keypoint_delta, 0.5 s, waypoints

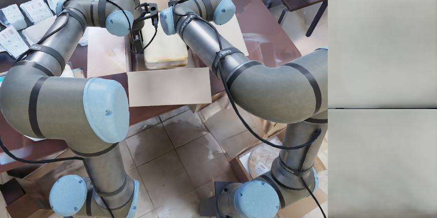R 83 832 666, -15 99 -5, -11 4 99, 87. L -93 829 644, 13 99 -2, 12 -3 -99, 87. Camera 1005, 0 92 39, 100 0 0

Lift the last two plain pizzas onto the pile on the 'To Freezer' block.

R499423501495500497494499505 L501424502508498497509498506
